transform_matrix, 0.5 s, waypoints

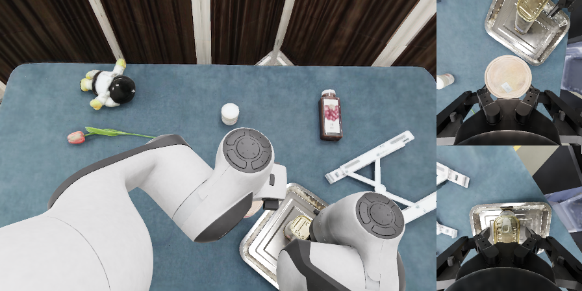R 331 -222 75, 0 1 -100, -81 58 1, 85. L 399 -24 133, 3 1 -100, -100 0 -3, 74. Camera 236 2 843, 38 3 -93, 10 -99 1
right matrix: -0.580 -0.815 -0.004 0.331 -0.815 0.580 0.015 -0.222 -0.010 0.012 -1.000 0.075; gripper: 0.085
left matrix: -0.004 -1.000 0.025 0.399 -1.000 0.004 0.008 -0.024 -0.008 -0.025 -1.000 0.133; gripper: 0.074

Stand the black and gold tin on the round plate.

right matrix: -0.575 -0.818 0.006 0.334 -0.818 0.575 0.008 -0.218 -0.010 0.000 -1.000 0.068
left matrix: 0.001 -1.000 0.026 0.399 -1.000 -0.001 0.006 -0.024 -0.006 -0.026 -1.000 0.133; gripper: 0.034
